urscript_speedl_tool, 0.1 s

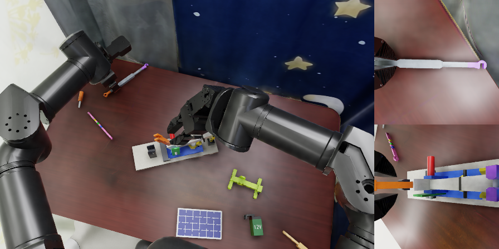R -41 816 276, -52 84 -12, 22 0 -98, 24. L -265 953 512, 9 99 10, 66 2 -75, 8. Camera 969, 0 93 36, 100 0 0

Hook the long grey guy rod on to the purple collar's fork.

speedl(in_tool([0.015, -0.004, -0.007, -0.01, 0.05, 0.01]), a=5) # right
rq_move(187) # right
speedl(in_tool([0.000, 0.000, 0.000, 0.00, 0.00, 0.00]), a=5) # left
rq_move(255) # left
